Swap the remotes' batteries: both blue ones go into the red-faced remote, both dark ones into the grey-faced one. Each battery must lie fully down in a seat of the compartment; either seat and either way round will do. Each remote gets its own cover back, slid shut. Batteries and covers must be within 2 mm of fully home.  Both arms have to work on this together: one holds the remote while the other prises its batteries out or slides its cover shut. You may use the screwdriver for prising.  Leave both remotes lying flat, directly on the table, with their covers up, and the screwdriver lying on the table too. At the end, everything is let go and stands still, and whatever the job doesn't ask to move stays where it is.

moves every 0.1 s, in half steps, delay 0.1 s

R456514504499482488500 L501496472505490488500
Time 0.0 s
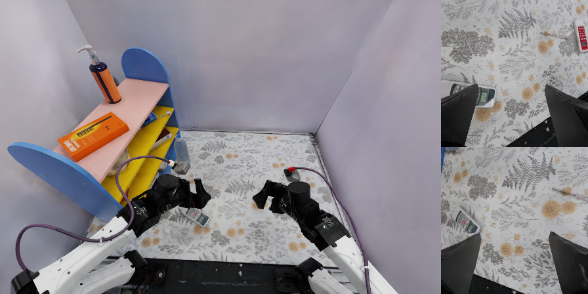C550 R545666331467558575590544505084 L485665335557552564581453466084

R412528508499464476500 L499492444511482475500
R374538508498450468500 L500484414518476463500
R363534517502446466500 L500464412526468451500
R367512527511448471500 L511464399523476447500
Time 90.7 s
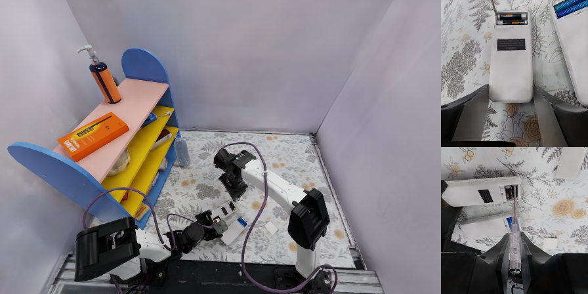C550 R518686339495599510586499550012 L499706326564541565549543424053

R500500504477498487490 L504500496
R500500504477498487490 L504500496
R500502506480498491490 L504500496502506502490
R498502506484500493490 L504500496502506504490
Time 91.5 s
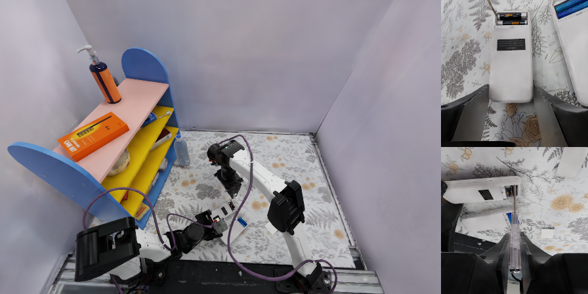C550 R516685342504600497586499551012 L499707326564541565550542424053

R500504504 L504500496502506504490
R500504504 L504500496502506504490
R500504504 L504500496502506504490
R500504504 L504500496502506504490
R500504504 L506500496502506504490
R500504504 L504500496502506504490
R500504504 L504500496502506504490
R500504504 L504500496502506504490
R500504504 L504500496502506504490
R500504504 L504500496502506504490
R500504504 L504500496502506504490
R500504504 L504500496502506504490
R500504504 L504500496502506504490
R500504504 L504500496502506504490
R500504504 L504500496502506504490
R500504504 L504500496502506504490
R500504504 L504500496502506504490
R500504504 L504500496502506504490
R500504504 L504500496502506504490
R500504504 L504500496502506504490
R500504504 L504500496502506504490
R500504504 L504500496502506504490
R500504504 L504500496502506504490
R500504504 L504500496502506504490
R500504504 L504500496502506504490
R500504504 L504500496502506504490
R500504504 L504500496502506504490
R500504508490498500490 L504500496502506504490
R501504512484496501490 L504500496502506504490
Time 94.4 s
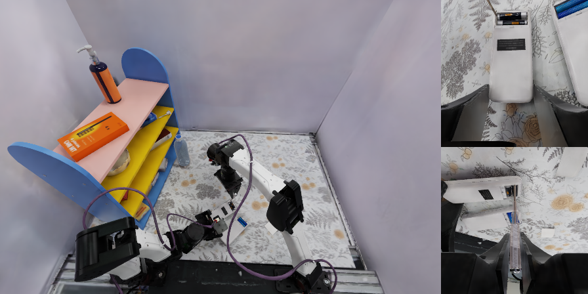C550 R516685342504600496586499551012 L499707326564541565550542424053

R501504512486496501490 L504500496502506504490
R502504508490496502490 L504500496502506504490
R500504504494496504490 L504500496502506504490
R500504504 L504500496502506504490
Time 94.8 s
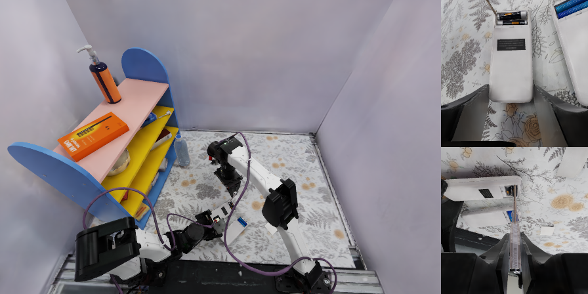C550 R516685343504600491586501552012 L499707326564541565550542424053

R500504504 L504500496502506504490
R500504504 L504500496502506504490
R500504504 L504500496502506504490
R500504504 L504500496502506504490
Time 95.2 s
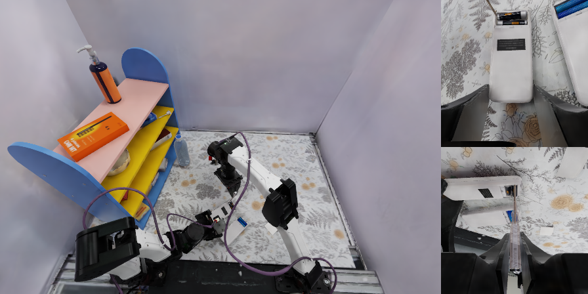C550 R517685343504600491585502552012 L499706326564541565550542424053

R504498500500500502490 L504500496502506504490
R506492496 L504500496502506504490
R506490494 L504500496502506504490
R506486494500500504490 L504500496502506504490
R508484494 L504500496502506504490
R508482492 L504500496502506504490
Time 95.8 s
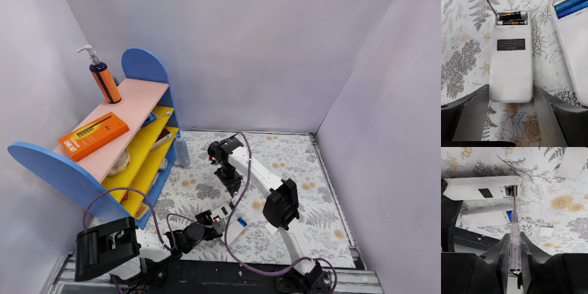C550 R517685343503600491585502552012 L499706326564541565549543424053

R510478492 L504500496
R510474490 L504500496
R511466485506500506490 L504500496
R515456481510500510490 L504502496
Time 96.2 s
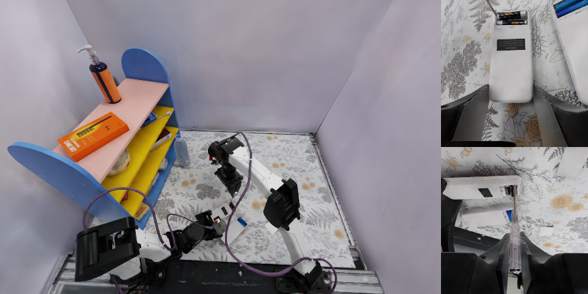C550 R517685343503600492585502552012 L499706326565541565547545424053

R519448473513500511490 L504502496
R521440471513500511490
R515442477511500511490 L500502500496496496490
R509448484508500510490 L498502500496494496490
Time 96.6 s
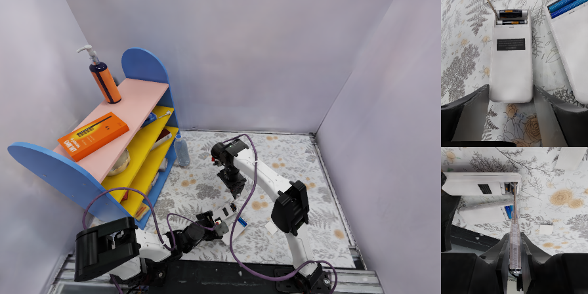C550 R520682340500600496585502552012 L500706325566541562544546423053

R503464484517500515490 L496502502496494496490
R501474476525500519490 L494502502498492496490
R510478455527500521490 L492502506498490496490
R506468454533500524490 L490502506498490496490
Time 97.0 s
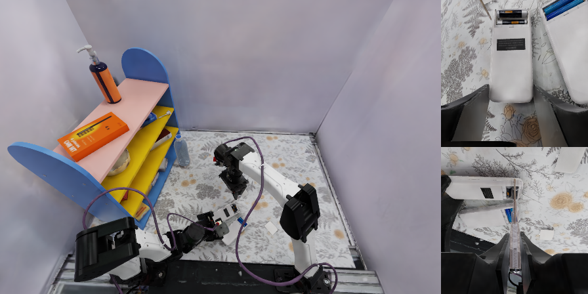C550 R520683339495600503585503552012 L501706324568541561543545422053

R504470454529498521490 L490502508498490498490
R504478458521498515490 L490500508500490498490
R506484466514500509490 L490500508500490498490
R513490469508502506490 L490500508500490498490
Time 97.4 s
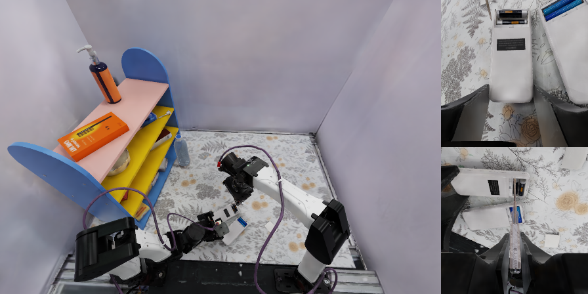C550 R521682333485597516584504554012 L501706324568541561543544421053

R513486471506502504490 L490500508500490500490
R511486475502502500490 L490500508500490500490
R509488480 L490500508500492500490
R509490482496500496490 L490500508500492500490
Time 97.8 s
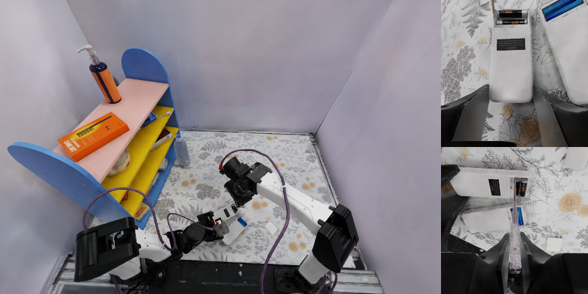C550 R521683331482596520584504554012 L501706324568541561544544421053

R513498479494500494490 L488500509500492500490
R513502479492500492490 L490500508502492500490
R513504479492500492490 L490500508502492500490
R513504479492500492490 L490500508502492500490
R513504479492500492490 L490500508502492500490
R513504479492500492490 L490500508502492500490
R513502479492500492490 L490500508502492500490
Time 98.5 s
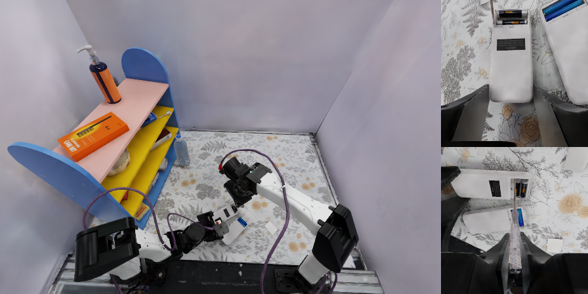C550 R521684331482596520584504554012 L501706324568541561544543422053

R513502479492500492490 L490500508502492500490
R513502479492500492490 L490500508502492500490
R511498483494502494490 L490500508502492500490
R508496490 L490500508502492500490
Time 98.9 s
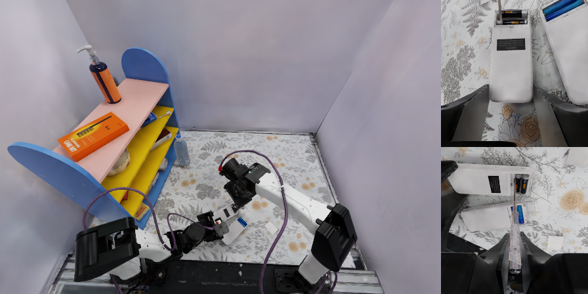C550 R522685329485597516584504554012 L501706324568541561544543422053

R504494496 L490500508502494500490
R500494500 L492500506
R498494502 L492500506
R496494504 L492500506
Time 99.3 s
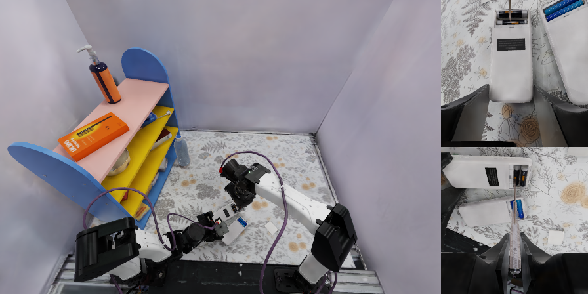C550 R523685328487598515585503553012 L501706324567541561545543422053

R496494504 L492500506
R496494504 L494500504
R496494504 L494500504
R496494504 L494500504
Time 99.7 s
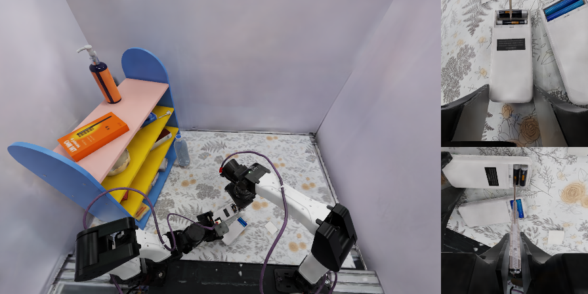C550 R523685328487598515585503553012 L501706324567541562545543422053

R496494504 L496500502
R496494504 L496500502
R496494504
R496494504
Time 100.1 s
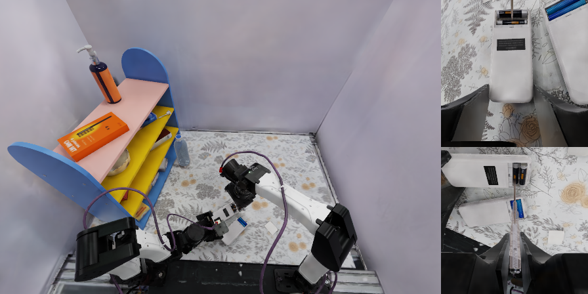C550 R523684328487598515585503553012 L500706324567541562546543422053

R496496504
R498498502
hold
hold
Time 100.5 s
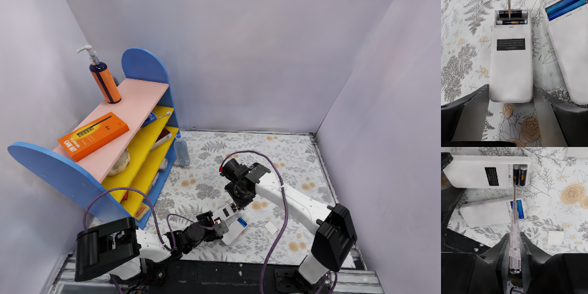C550 R523684329486598516585504553012 L500706324567541562546543422053

R502502498
R504504494
R508506490
R511510483
R513512483
R511514485
R508514492
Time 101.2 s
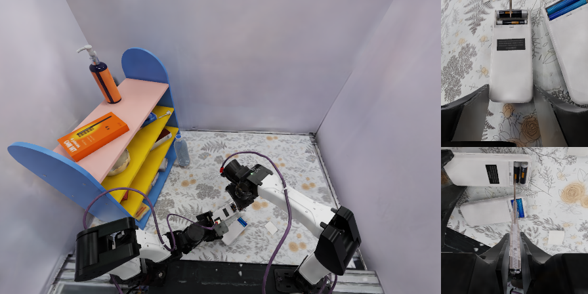C550 R523683328485597517584504554012 L500706324567541562546543423053

R508514492
R508514492
R508512492
R506510492
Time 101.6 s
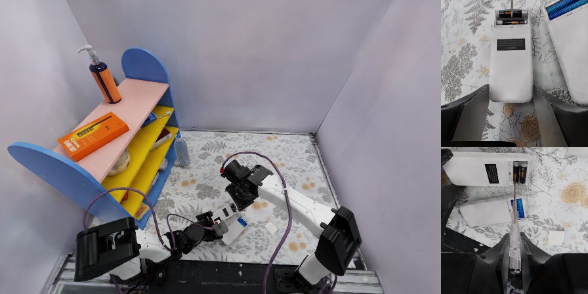C550 R524685327485598516584504554012 L500706324567541562546543423053

R504504496
hold
hold
hold
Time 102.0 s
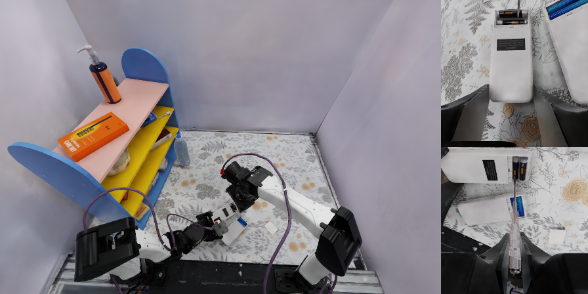C550 R524685327486598516584504554012 L500706324567541562546544423053

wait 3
R500508500
R500514500498500498490
R500518500496500496490
R500518500496500496490
R498518500496500496490
